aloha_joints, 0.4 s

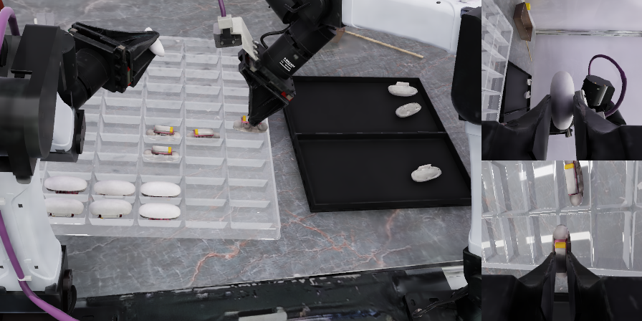R joints 32 123 101 -53 -33 -42, 336 -3 80, -12 58 -80, 96 -12 -23, 13. L joints -3 94 27 66 29 -90, 387 172 181, 85 -52 -2, 2 0 100, 22. Camera -266 190 713, 61 -20 -77, -12 -98 16
[-0.052, 1.633, 0.464, 1.145, 0.499, -1.566, 0.26, 0.565, 2.146, 1.756, -0.926, -0.579, -0.727, 0.14]

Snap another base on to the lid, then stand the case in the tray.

[-0.062, 1.623, 0.459, 1.140, 0.505, -1.566, 0.00, 0.472, 1.961, 1.579, -0.670, -0.811, -0.383, 0.00]
